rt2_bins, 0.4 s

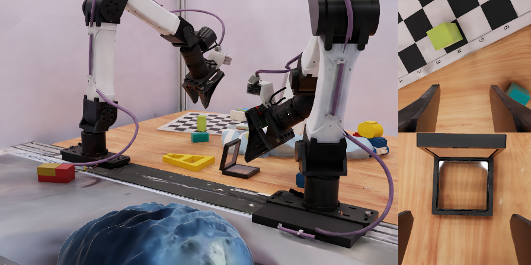R 145 -91 64, -7 82 -57, 100 7 -1, 86. L 400 245 116, 62 5 -78, -18 -96 -21, 45. Camera -823 -605 365, 80 56 -23, 58 -82 0

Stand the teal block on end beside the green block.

0 128 128 128 128 128 128 0 114 115 120 135 181 105 122
